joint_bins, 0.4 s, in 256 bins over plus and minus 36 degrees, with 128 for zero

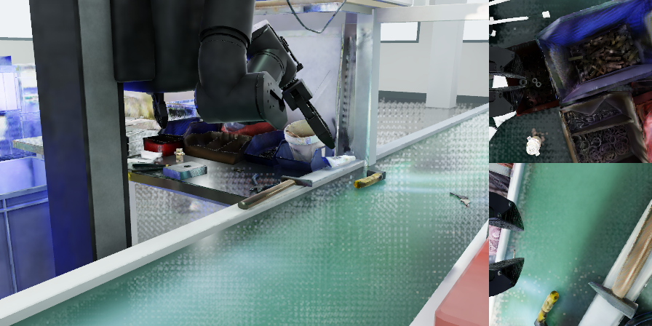R joints 26 -15 11 -145 114 -19 102, 270 -289 150, 32 -50 -81, 86 51 3, 38. L joints -17 38 -12 -97 -59 85 -100, 409 439 101, 15 -5 -99, -35 -94 -1, 9. Camera -711 -795 364, 77 60 -24, 61 -79 0

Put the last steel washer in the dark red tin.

128 128 128 128 128 128 128 108 127 127 128 130 126 126 126 0
